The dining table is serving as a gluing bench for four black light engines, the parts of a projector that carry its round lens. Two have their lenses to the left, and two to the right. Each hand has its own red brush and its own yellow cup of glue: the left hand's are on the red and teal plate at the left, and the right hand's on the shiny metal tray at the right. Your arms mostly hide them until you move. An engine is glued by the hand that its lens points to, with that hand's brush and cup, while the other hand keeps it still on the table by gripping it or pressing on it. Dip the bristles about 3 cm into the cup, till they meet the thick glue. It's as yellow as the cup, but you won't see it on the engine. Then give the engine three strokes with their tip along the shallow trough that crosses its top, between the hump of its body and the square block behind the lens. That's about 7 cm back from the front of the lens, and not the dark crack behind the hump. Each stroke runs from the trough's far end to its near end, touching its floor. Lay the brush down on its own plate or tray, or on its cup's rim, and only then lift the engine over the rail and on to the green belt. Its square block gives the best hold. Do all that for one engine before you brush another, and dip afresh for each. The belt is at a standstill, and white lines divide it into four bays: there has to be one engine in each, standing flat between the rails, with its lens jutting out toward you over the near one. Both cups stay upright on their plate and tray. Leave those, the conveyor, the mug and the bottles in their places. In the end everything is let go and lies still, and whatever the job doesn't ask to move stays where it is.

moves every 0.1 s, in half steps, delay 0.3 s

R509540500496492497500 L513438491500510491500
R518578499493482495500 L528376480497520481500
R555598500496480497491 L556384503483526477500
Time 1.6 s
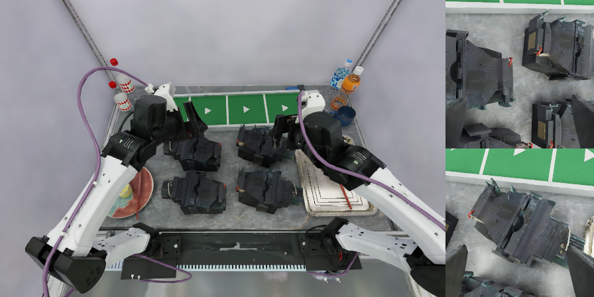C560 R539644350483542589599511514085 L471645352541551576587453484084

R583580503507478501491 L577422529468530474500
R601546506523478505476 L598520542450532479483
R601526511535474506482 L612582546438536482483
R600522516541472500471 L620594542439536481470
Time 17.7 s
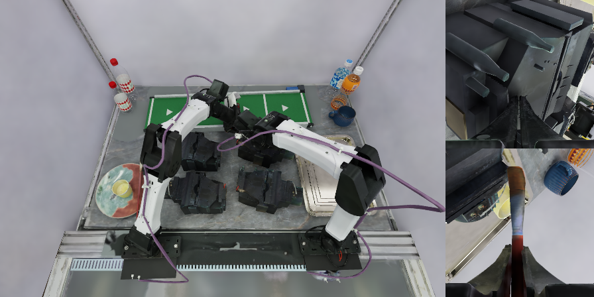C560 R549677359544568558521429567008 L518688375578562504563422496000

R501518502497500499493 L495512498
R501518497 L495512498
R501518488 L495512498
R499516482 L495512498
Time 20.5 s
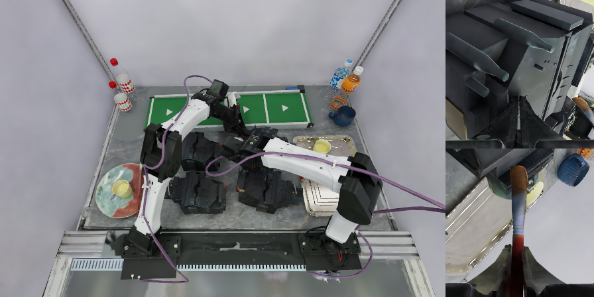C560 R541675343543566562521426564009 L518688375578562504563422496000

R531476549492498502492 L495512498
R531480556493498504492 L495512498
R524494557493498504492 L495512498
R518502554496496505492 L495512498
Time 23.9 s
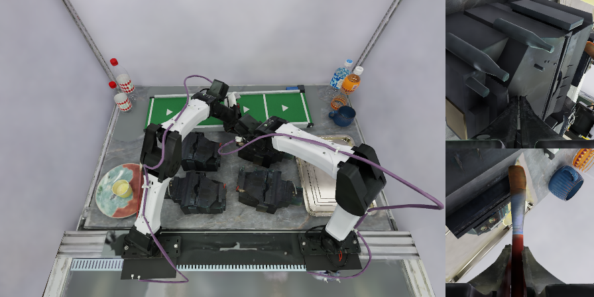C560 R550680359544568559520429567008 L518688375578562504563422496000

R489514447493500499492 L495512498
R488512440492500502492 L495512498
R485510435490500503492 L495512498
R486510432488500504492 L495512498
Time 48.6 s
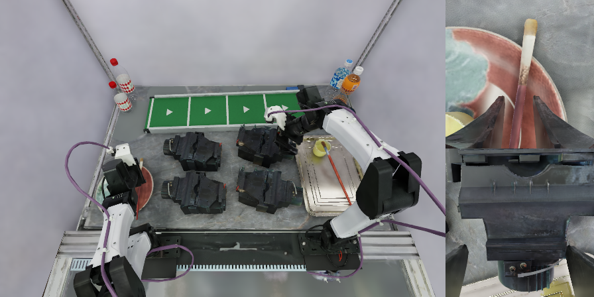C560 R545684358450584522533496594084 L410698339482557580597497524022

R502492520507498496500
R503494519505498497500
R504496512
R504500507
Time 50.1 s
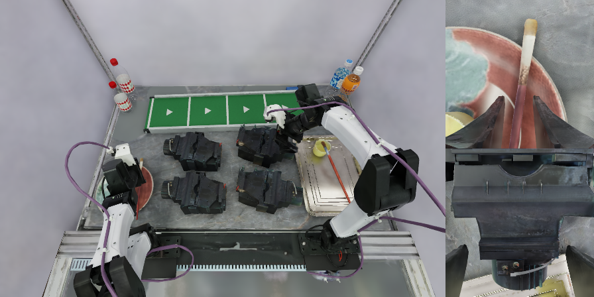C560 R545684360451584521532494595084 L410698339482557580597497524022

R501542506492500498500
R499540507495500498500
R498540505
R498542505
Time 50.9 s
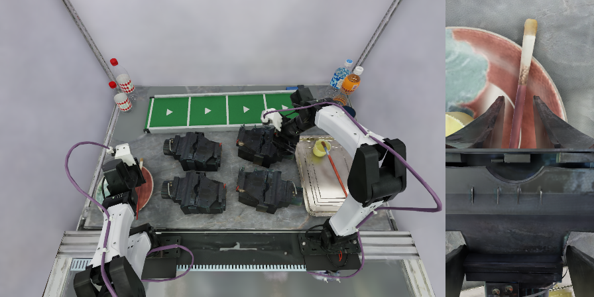C560 R545693361452586516531499595084 L410698339482557580597497524022

R498526501
R498520501
R500518496
R501518493
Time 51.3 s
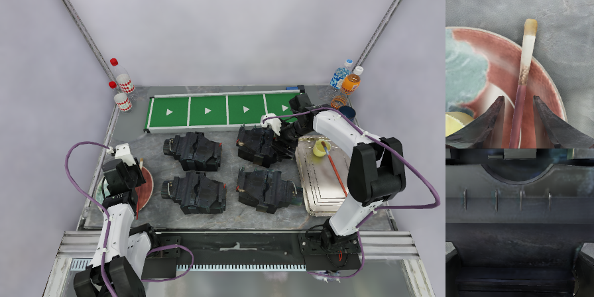C560 R545698361452586517531499595084 L410698339482557580597497524022

R501518493
R501518493
R501514493
R501508497
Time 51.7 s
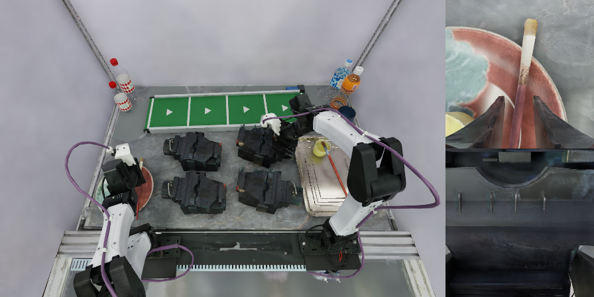C560 R545698361452586518531498595084 L410698339482557580597497524022

R502502499
hold
hold
R500500496
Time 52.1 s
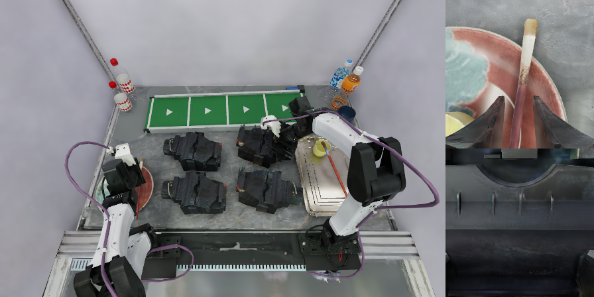C560 R545700361452586518531498595084 L410698339482557580597497524022

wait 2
R500504500
R499508503
R499518503
R499526503
R500530500
R498528501
R497520504
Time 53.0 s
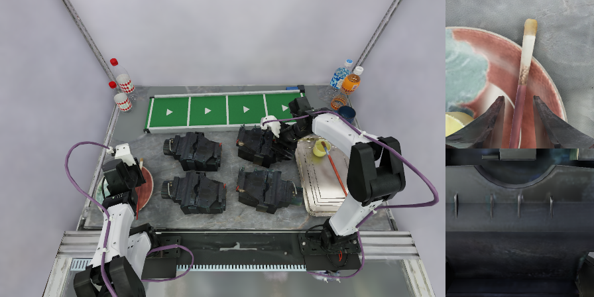C560 R545702360452586517531499595084 L410698339482557580597497524022

R497516504
R497512504
R497508504
R497506504
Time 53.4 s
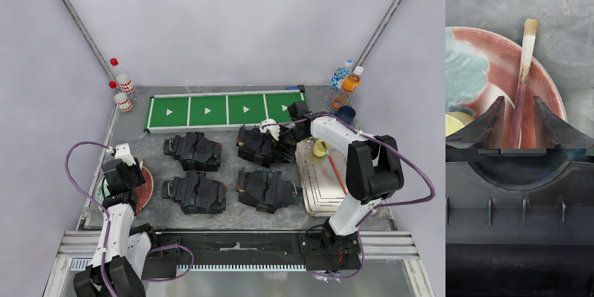C560 R545705360453586517531499595084 L410698339482557580597497524022

R499508503
R499508503
R498506501
R499506498498500501460
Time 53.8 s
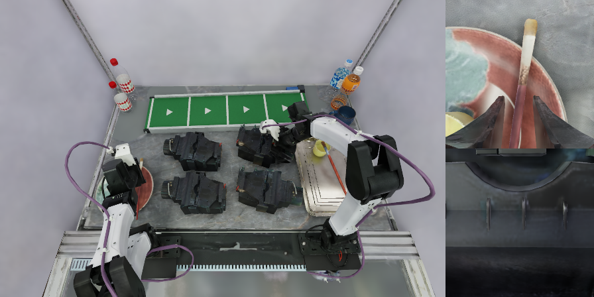C560 R545705360452586518532498595084 L410698339482557580597497524022

R498506496498500501460
R498506496498500501460
R498506496498500501460
R499506498498500501460
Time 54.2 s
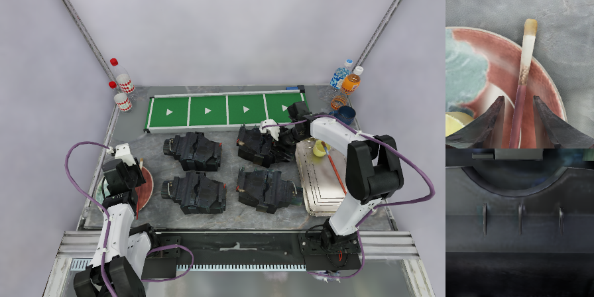C560 R545706360452586518531497595079 L410698339482557580597497524022

R501504497
R500500496496500500490
R496478502498500501490
R495456507
R497432506
R497406504
R498396501
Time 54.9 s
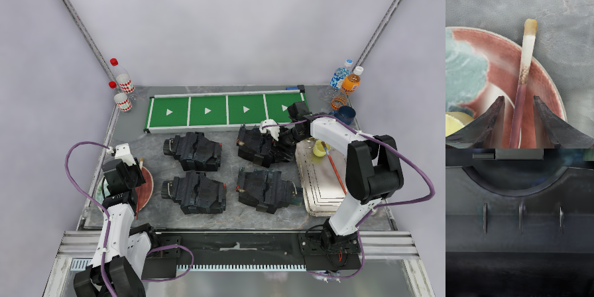C560 R545706360452586518531498595079 L410698339482557580597497524022

R493392504507500505490
R488400511512500509490
R483406518516498512490
R481410524519498515490
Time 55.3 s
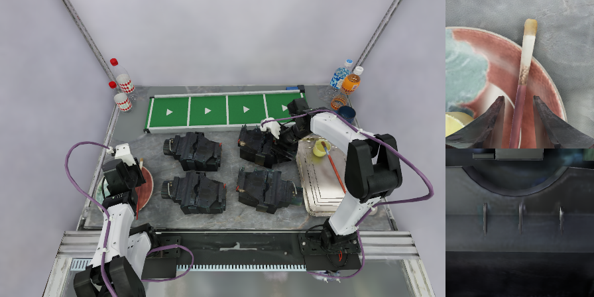C560 R547702358457590511532504595079 L410698339482557580597497524022

R479412528522498515490
R478414530524498514490
R478414530524498514490
R478418530524498514490
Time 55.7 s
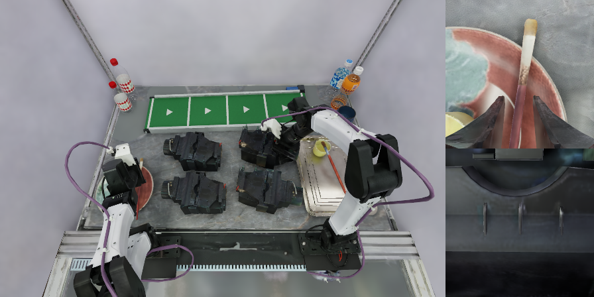C560 R548701356458590508533506594079 L410698339482557580597497524022

R478426530524498514490
R480446522518498513490
R483472511508498511490
R488498502499498507490
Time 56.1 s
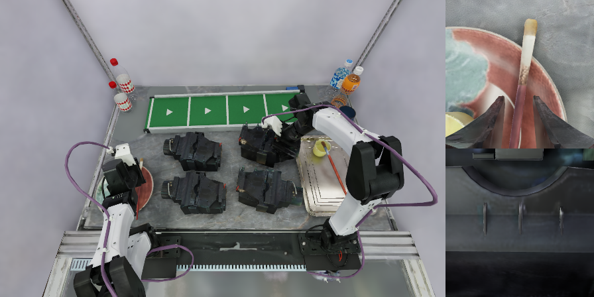C560 R547694359457589514533501595079 L410698339482557580597497524022

R494510501
R496510502
R497512504
R499512503
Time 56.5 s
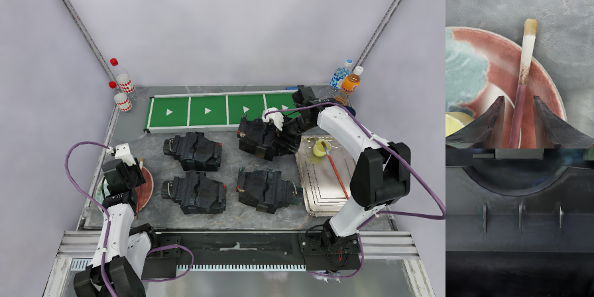C560 R546689360453586518532498595079 L410698339482557580597497524022

R499510503
R499510503
R499510503
R500506504
hold
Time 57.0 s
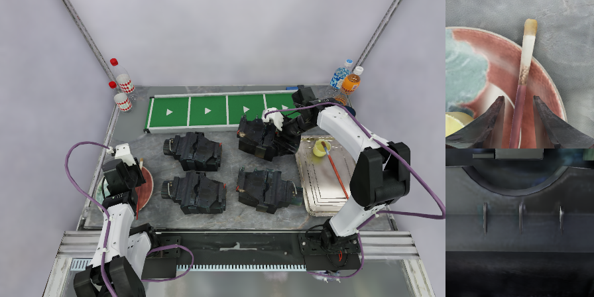C560 R545690360452586517532499595079 L410698339482557580597497524022

R500498504
R500496504
hold
hold
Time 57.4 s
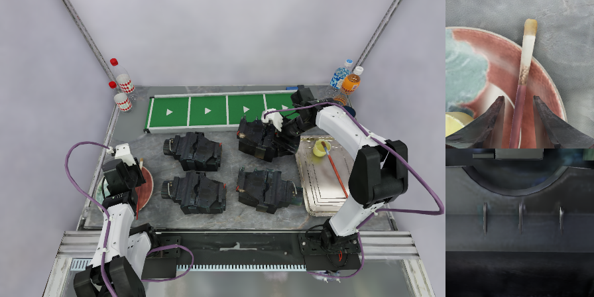C560 R545691360453586516532500595079 L410698339482557580597497524022

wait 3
R515488510502514499490
R530474518504526498490
R545458541505548497490
R561444562512566496490
R565442586512582493490
R565448599514592492490
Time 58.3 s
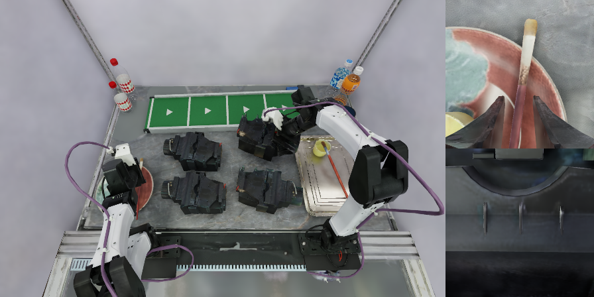C560 R546690361453586518538501592079 L410698339482557580597497524022

R560454606511596492490 L499500503503500501500
R559466613510600493490 L497500504505500502500
R561476617507604492490 L499512507
R567478619509608491490 L501526506
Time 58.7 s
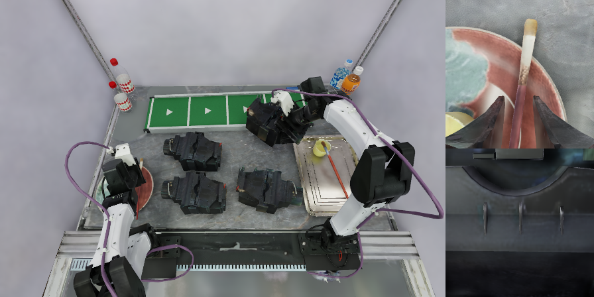C560 R552682373462585536568499573079 L410698339482557580597497524022

R567484611508604489490 L503542501
R567484607508602489490 L503546496
R562498589505586488490 L503542496497498499500
R560512568501574486490 L503536496496498500500
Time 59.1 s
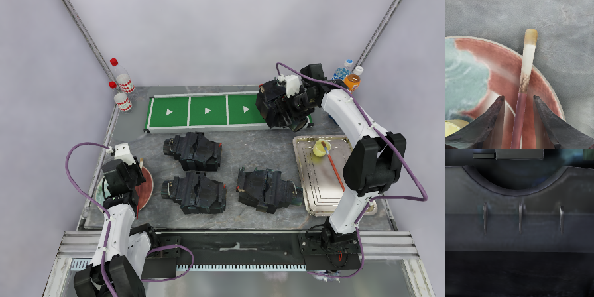C560 R555680388479586546592502539079 L410699341481553583597497524022

R555514543500554484490 L499524498
R552508524502540483490 L495518496
R549492519507528480490 L496516493
R547480520512522480490 L497518490
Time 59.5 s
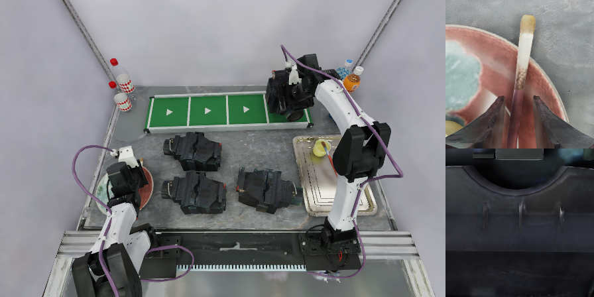C560 R557683399492588547600504509079 L411704341483555582597497522022

R547476524515518481490 L499518489
R546476525515518481490 L498520488495498498500
R545476524514516479490 L499518489
R545478524514516479490 L499510494
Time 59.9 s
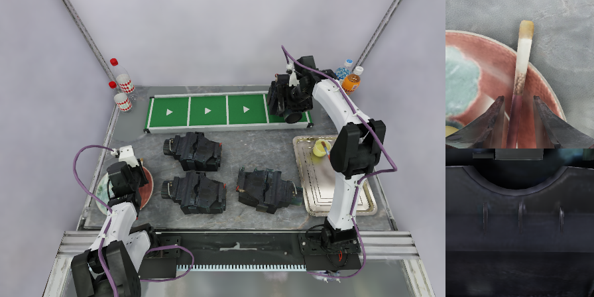C560 R557685398494590544600505504079 L411704341483554582597497523022

R540482519513514482490 L499504498
R534488516509512484490
R526490511508508486490
R518490508506506490490
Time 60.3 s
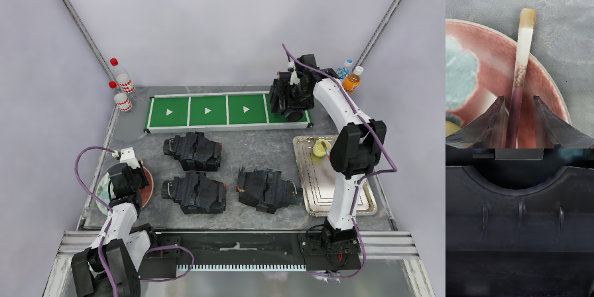C560 R559683400498589546600502501079 L411706340483556581597497523022

R510492506506504494490
R504492503
R500494500
R499494498
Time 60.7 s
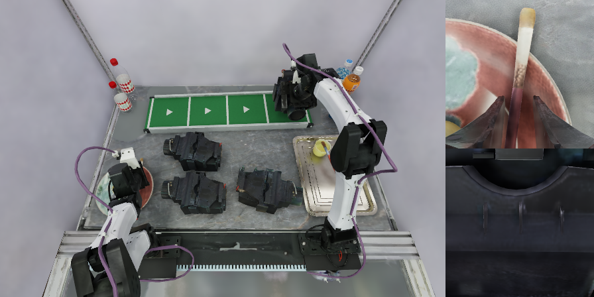C560 R563683401504587548600496497079 L411706340483556581597497523022

R499496494
R498496492
R499496494
R499498494
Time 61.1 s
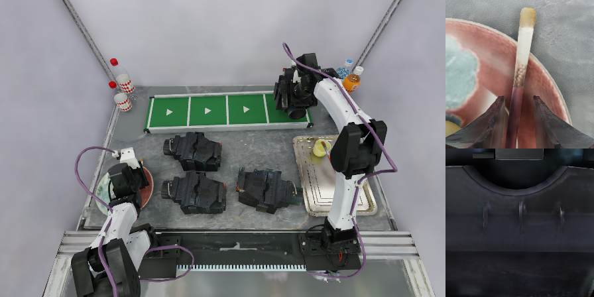C560 R563682402505587550600496496079 L411706340483556581597497523022

R499496494
R499498494
R497498495
R498500496
R497502499
R497504499
R497504499
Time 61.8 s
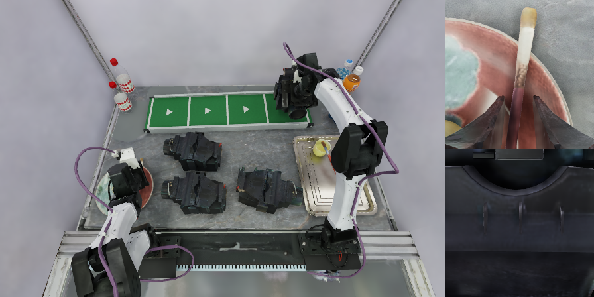C560 R563682402505586550600496496079 L411706340483556581597497523022

R497528499 L500500500500500500478
R497550499 L500498500500500500478
R499572498 L500498500500500500487
R498576501 L501502497499500498493
R498564508 L501502497499500498493
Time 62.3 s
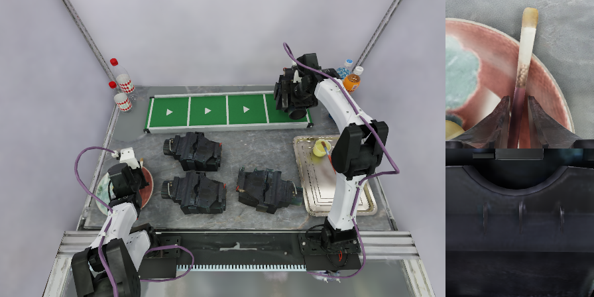C560 R563684401505587550600496496079 L411706340482556581597497523007

R497552515508498502490 L501502497499500498493
R495538521510498501490 L504502498497500499493
R497532520508498502490 L504502495495500498493
R498522517507498501490 L504474500492504498494
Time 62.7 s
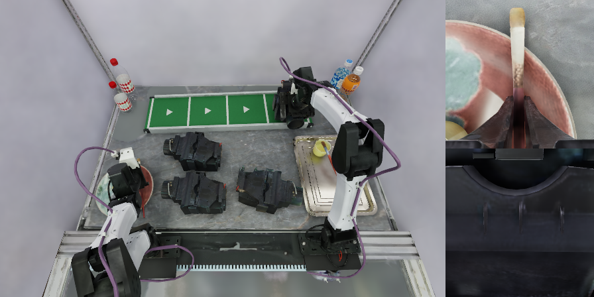C560 R564696398506588546600495497079 L410706340482556581597497524007

R497522515 L505446504492506498494
R499520510 L503412494488516502494
R498516505 L499390482485524506494
R499516507500498500514 L485404451464532513494
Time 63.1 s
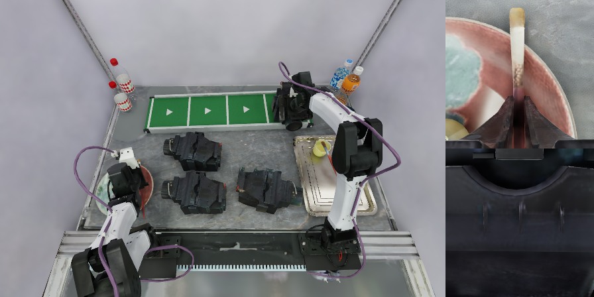C560 R563699400505587550600496496079 L410704340483558579597497524007

R498516505500498500506 L473430428443540517494
R499518503497498499506 L467466411423548517494
R501530488490498499500 L468486404410554515494
R502534470481498499500 L476500406402558512494
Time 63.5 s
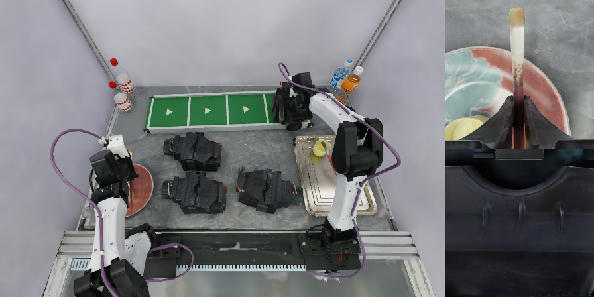C560 R563698401505585552600496496083 L405683339484561578598504517007

R500526454478498498500 L480496408401562510494
R499484439478496498500 L482490412404562511494
R498448421478496498500 L476480413405562513494
R490394410478494505500 L479488423405560510494
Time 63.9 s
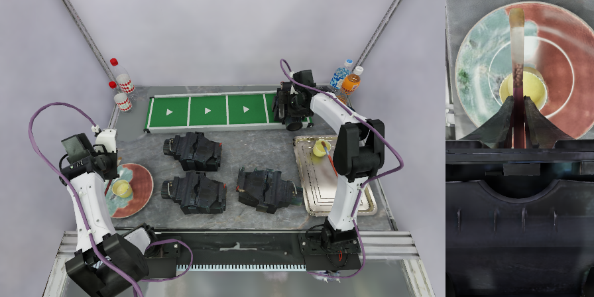C560 R563694403505583556600497495083 L397679329494589545599512489007

R479356407476492511500 L485494431406560508494
R451374406465490524500 L495502444420552503494
R429418398449488532500 L499502453434544500494
R390516389428484539500 L501496461454532500494
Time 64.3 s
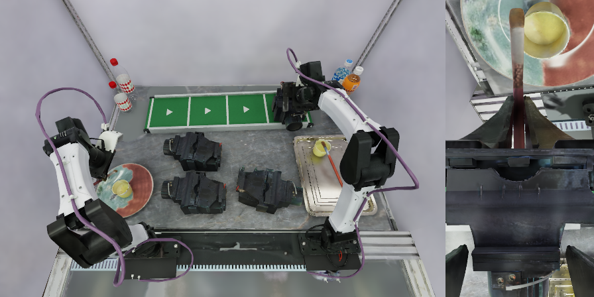C560 R563671400503577564600499495083 L392677323496599512593508465007

R360594389413480541500 L503492469470522498494
R333652393404478541480 L503488476479516500494
R317670394404478541480 L504490482486512499494
R314646396414480542469 L505490484487510498494
